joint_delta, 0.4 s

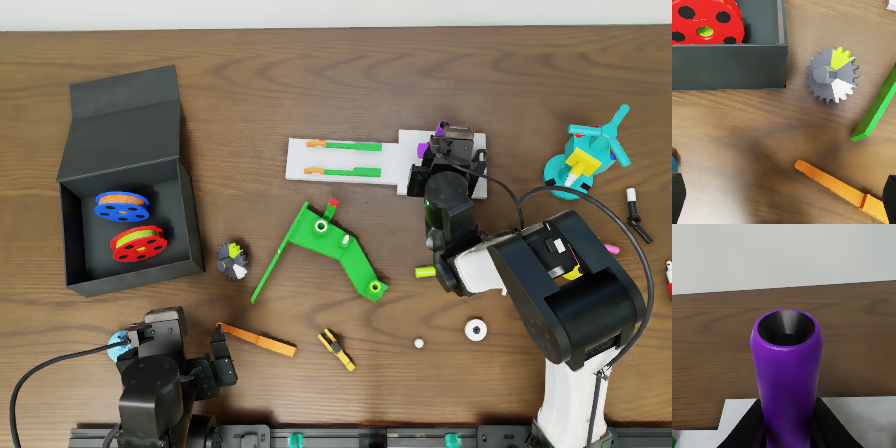R joints 26 120 43 60 27 11, 469 -114 91, 96 -4 -26, -5 -100 -3, 20. L joints -6 0 20 -62 -8 -11, 149 260 130, 75 8 -66, 15 -99 5, 92. Camera 42 40 915, 33 2 -94, 0 -100 -2

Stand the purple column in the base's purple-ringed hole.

R504519493521515497480
